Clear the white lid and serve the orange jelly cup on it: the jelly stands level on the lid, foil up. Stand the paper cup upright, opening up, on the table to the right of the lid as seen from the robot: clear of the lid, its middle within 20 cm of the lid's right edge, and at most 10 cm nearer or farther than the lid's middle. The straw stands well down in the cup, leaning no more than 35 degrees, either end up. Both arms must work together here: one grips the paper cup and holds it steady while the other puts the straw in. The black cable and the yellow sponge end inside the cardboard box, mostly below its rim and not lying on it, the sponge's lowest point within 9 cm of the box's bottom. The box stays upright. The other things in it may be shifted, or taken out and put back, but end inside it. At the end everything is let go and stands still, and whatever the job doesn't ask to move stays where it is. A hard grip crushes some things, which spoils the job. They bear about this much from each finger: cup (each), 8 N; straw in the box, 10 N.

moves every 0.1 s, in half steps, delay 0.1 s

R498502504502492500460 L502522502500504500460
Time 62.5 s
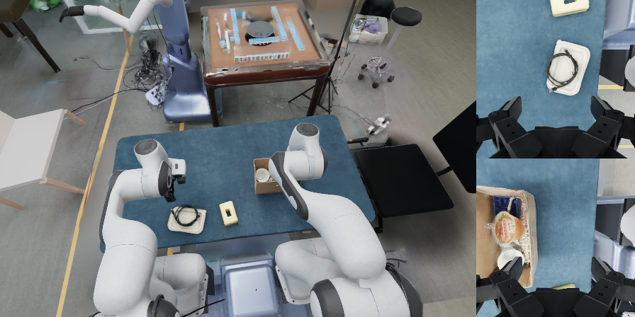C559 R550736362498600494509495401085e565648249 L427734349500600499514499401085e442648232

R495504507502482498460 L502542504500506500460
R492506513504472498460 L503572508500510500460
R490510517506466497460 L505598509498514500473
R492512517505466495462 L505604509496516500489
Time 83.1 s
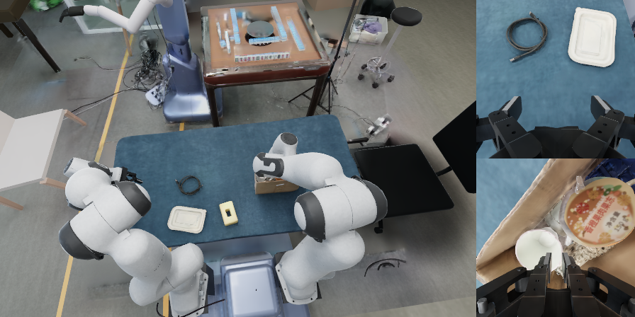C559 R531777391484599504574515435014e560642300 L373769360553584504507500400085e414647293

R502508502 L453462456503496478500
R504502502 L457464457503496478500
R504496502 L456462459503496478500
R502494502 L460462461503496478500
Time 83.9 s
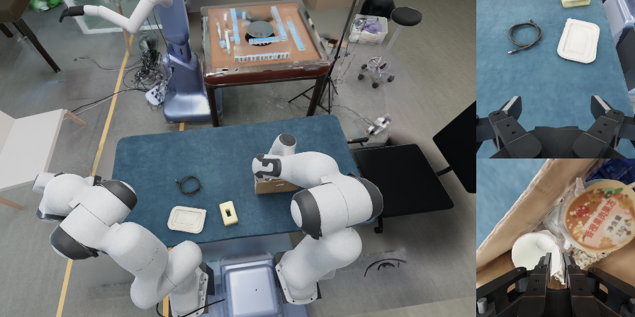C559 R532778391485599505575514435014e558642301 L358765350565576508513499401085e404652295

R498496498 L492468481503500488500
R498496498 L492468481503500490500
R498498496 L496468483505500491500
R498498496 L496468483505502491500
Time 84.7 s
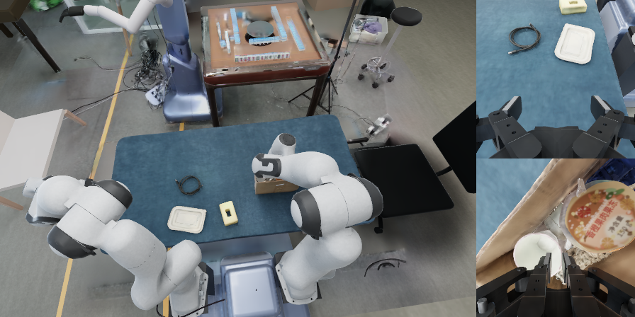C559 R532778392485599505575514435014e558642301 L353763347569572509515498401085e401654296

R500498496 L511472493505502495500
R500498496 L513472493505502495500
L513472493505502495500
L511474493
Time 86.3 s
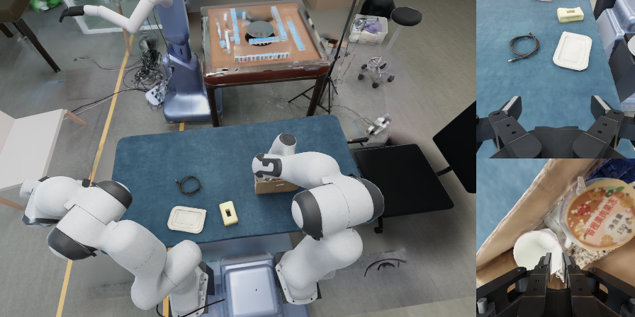C559 R531778391485599504575514435014e559642301 L355760346571570509514499401085e401653296

L498502502
hold
hold
hold
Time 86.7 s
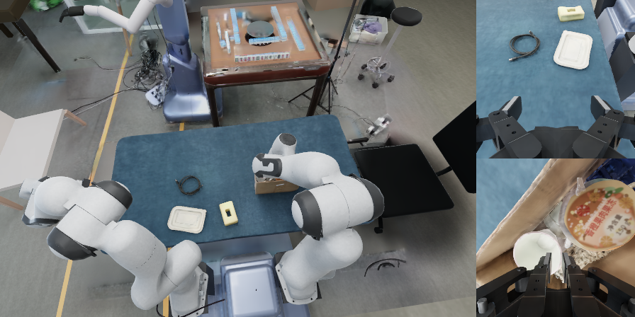C559 R532778391485599504575514435014e559642301 L355760346571570510514500401085e401653295

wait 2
R502506498500500502500
R504512496
R502522496
R500528500500500504500
R498526504
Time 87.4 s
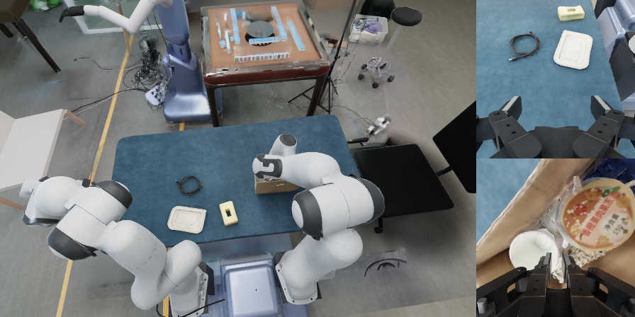C559 R532779390484599503575514435014e559642301 L355760346571570510514500401085e401653295

R497530510
R496532514
R496536516
R494538515
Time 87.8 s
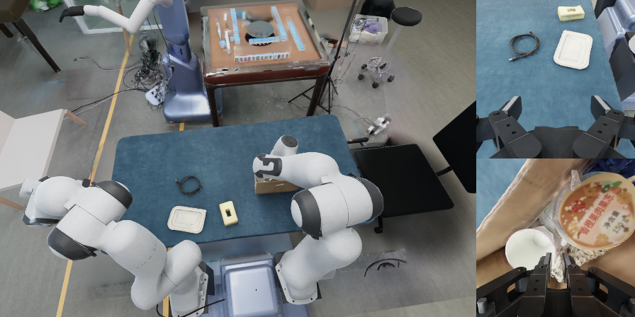C559 R532781389483598503575515435014e558642302 L355760346571570510514500401085e401653295

R492540515
R490538515
R492534517
R494532515
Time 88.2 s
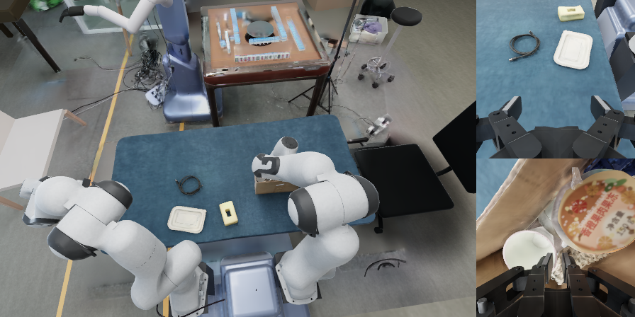C559 R532782389482598503575516435014e556643303 L355760346571570510514500401085e401653296

R496530516
R498528516
R498526516502500496492
R498526516502500496492
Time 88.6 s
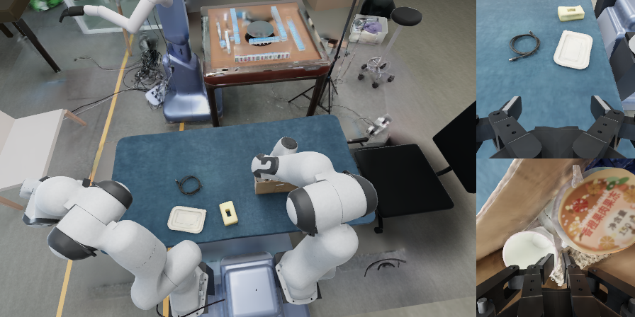C559 R531783389482598503575516436014e556643303 L355760346571570510514500401085e401653296

R498526514500502496493
R499524510
R501524506
R501524506
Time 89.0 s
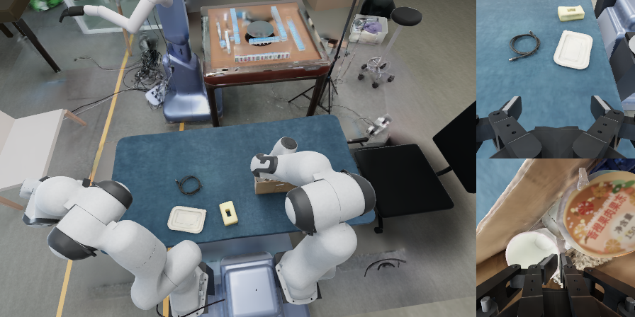C559 R531783390482598504575517436007e555643304 L355760346571570510514500401085e401653295

R501524506
R501524506
R501524506
R501524506
R501524506
R501524506
R501524506
R501524506
R501524506
R501524506
R501524506
R501524506
R501524506
R501524506
R501524506
R501524506
R501524506
R501524506
R501524506
R502508504
R502492502
R504490504498502496513
R505486509498502498513
R505486507498504498512
R506488503
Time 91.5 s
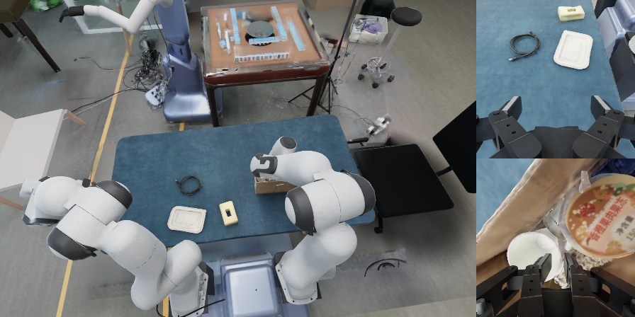C559 R531782391483598505576517437020e555643304 L355760346571570510514500401085e401653295

R506492499
R506494497
R506494497
R506494497
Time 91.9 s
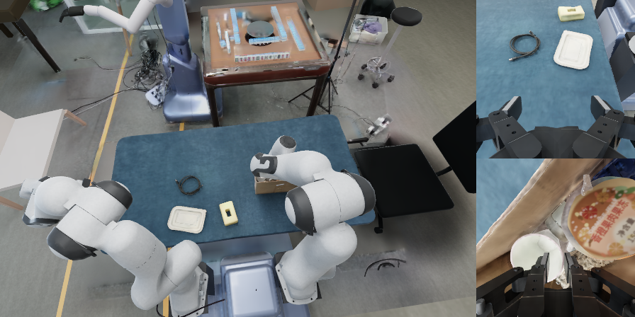C559 R531782392483598505575516436020e555643304 L355760346571570510514500401085e401653295

R504494496
R500494496
R498494496
R496494496
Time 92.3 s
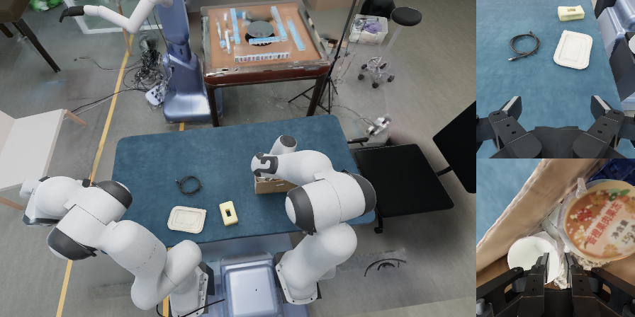C559 R532782392484599504575515435020e555643304 L355760346571570510514500401085e401653295

R496496498
R496498498
hold
hold
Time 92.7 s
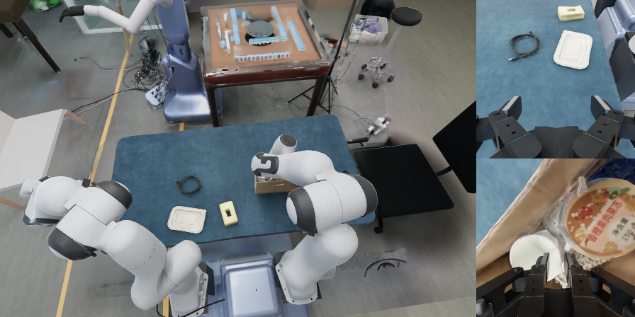C559 R532781392484599504575515435020e556643303 L355760346571570510514500401085e401653295

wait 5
R500508498
R498512498
R498512500
R498516502
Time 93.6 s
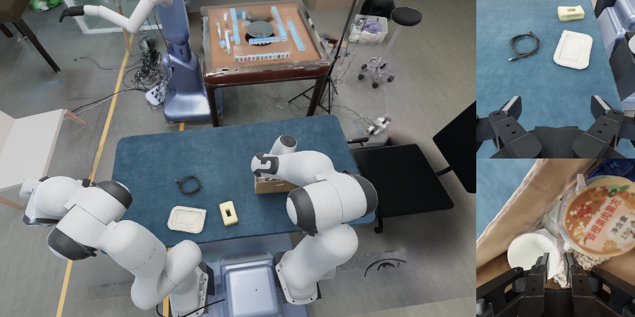C559 R532781391484599503575514435020e556643303 L355760346571570510514500401085e401653295

R498520504
R497520506
R497520506
R499518508
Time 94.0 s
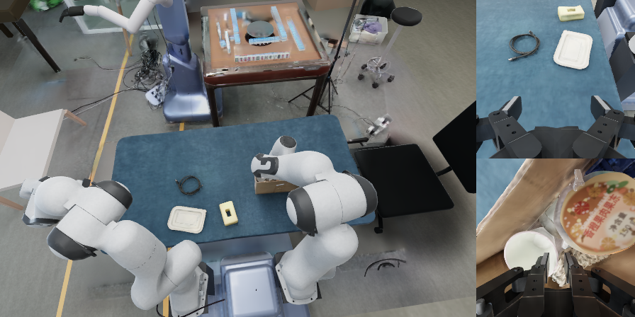C559 R532782390484599503574514435020e556643303 L355760346571570510514500401085e401653295

R501518508502500500494
R503516508504500500494
R503516508504498500494
R503516508
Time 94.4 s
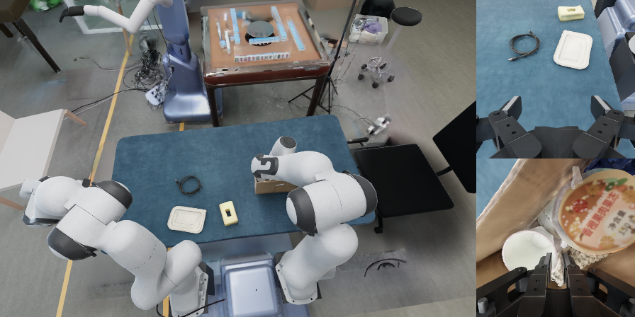C559 R532783389484599502574514435014e556643303 L355760346571570510514500401085e401653295

R503514510
R503514510
R503514512
R503514512
